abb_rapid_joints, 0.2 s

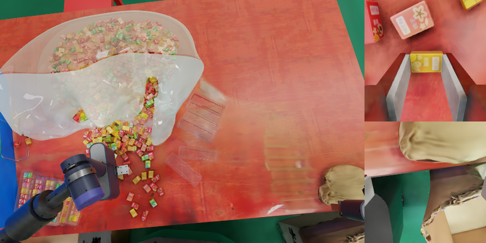R joints 117 -69 -68 -106 14 138 -4, 415 -468 107, 2 0 -100, 2 -100 0, 90. L joints 51 82 -53 -87 -31 112 18, 469 237 17, 0 0 -100, -96 -28 0, 25. Camera 416 -41 853, 29 8 -95, 6 -100 -7
T_ROB_R: MoveAbsJ [117.4,-69.0,-68.2,-106.3,14.0,138.2,-4.2], vmax, fine, tool0;
T_ROB_R: g_MoveTo 89.7;
T_ROB_L: MoveAbsJ [51.2,82.1,-53.4,-87.2,-31.3,111.9,18.0], vmax, fine, tool0;
T_ROB_L: g_MoveTo 25.3;

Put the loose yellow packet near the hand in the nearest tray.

T_ROB_R: MoveAbsJ [117.1,-69.2,-68.3,-106.4,14.0,138.0,-4.2], vmax, fine, tool0;
T_ROB_L: MoveAbsJ [49.8,82.3,-54.1,-88.5,-32.2,114.5,17.3], vmax, fine, tool0;
T_ROB_L: g_MoveTo 18.6;
